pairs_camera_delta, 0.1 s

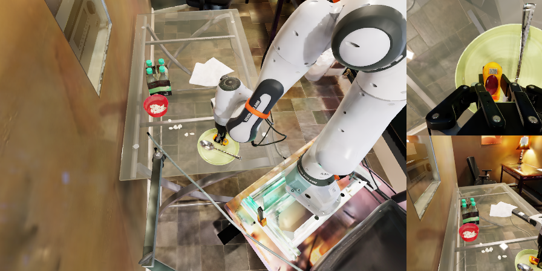R 84 19 1006, 0 54 84, -45 76 -48, 33. Camera 898, 0 -53 -85

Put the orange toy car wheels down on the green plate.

position x=-3 y=+3 z=+14 rotation rx=+0.4 ry=-0.3 rz=-0.3 grip=-33
